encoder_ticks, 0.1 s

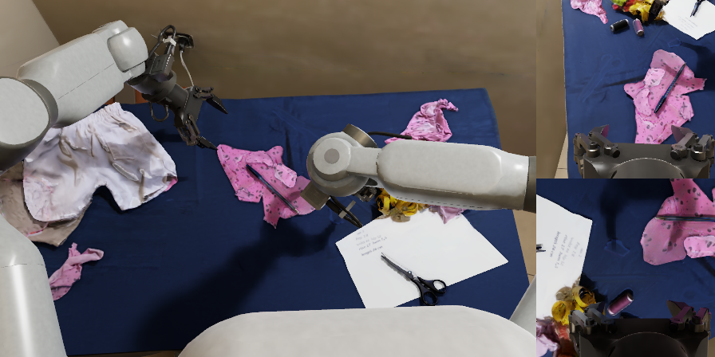R joints 20 46 -80 111 -25 -31 -77, 433 -183 95, 24 -22 -95, 69 73 1, 89. L joints 148 73 -61 -52 -74 -20 56, 550 80 102, -17 -58 -80, -97 24 2, 89. Camera 104 -4 1063, 33 -1 -95, -4 -100 0
2279,2574,1138,3306,1759,1695,1175,89,3726,2873,1351,1459,1202,1816,2680,89

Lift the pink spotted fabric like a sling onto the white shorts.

2248,2636,1139,3304,1745,1692,1179,89,3726,2873,1351,1459,1202,1816,2680,89
